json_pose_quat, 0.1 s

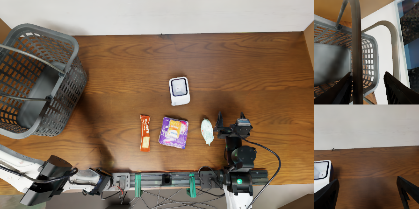R 242 -261 184, 99 -7 -9, -7 -100 2, 81. L 293 555 437, 81 25 -53, 59 -26 77, 44. Camera 39 30 944, 32 0 -95, -2 -100 0
{"right": {"position": [0.242, -0.261, 0.184], "rotation": [0.031, 0.740, -0.016, 0.672], "gripper": 0.081}, "left": {"position": [0.293, 0.555, 0.437], "rotation": [0.195, 0.657, 0.578, 0.443], "gripper": 0.044}}

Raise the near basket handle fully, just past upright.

{"right": {"gripper": 0.080}, "left": {"position": [0.314, 0.545, 0.443], "rotation": [0.206, 0.625, 0.601, 0.453], "gripper": 0.045}}
